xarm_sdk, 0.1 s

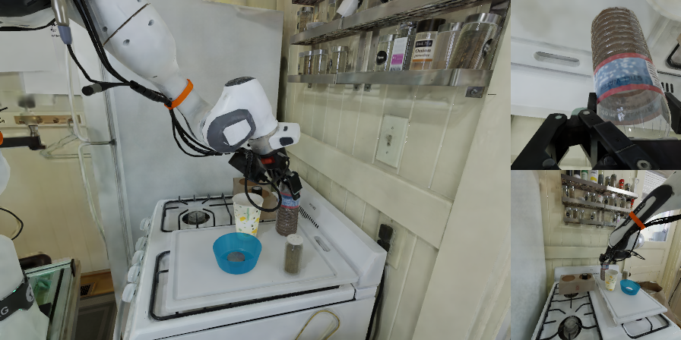R 666 11 201, 49 1 -87, -1 100 1, 63. Camera 245 -545 504, 45 83 -33, 88 -47 4
arm.set_servo_cartesian([665.6, 11.0, 200.7, 179.5, 29.3, -179.6])
arm.set_gripper_position(614)

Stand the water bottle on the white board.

arm.set_servo_cartesian([672.3, 10.5, 198.7, 179.7, 29.8, -179.0])
arm.set_gripper_position(230)
